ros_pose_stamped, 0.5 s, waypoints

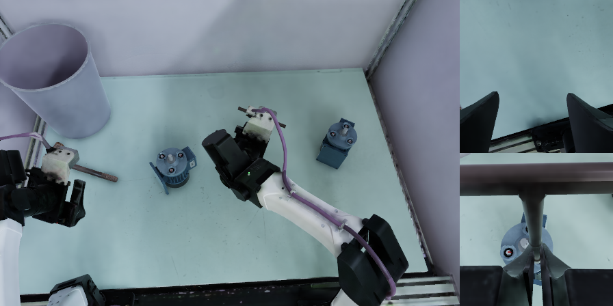R 393 -83 198, 88 -32 -35, -36 -93 -5, 7. L 199 355 175, 48 -12 -87, -25 -97 0, 70. Camera -41 -21 926, 47 0 -88, 4 -100 2
right_pose: {position: {x: 0.3932, y: -0.0828, z: 0.1981}, orientation: {x: 0.804, y: -0.168, z: 0.564, w: 0.084}}
right_gripper: {position: 0.0069}
left_pose: {position: {x: 0.1988, y: 0.3548, z: 0.1752}, orientation: {x: 0.960, y: -0.120, z: 0.252, w: 0.033}}
left_gripper: {position: 0.0696}

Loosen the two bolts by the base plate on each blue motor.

right_pose: {position: {x: 0.3993, y: -0.0863, z: 0.1810}, orientation: {x: 0.799, y: -0.185, z: 0.563, w: 0.099}}
right_gripper: {position: 0.0000}
left_pose: {position: {x: 0.1987, y: 0.3547, z: 0.1750}, orientation: {x: 0.960, y: -0.120, z: 0.251, w: 0.033}}
left_gripper: {position: 0.0703}
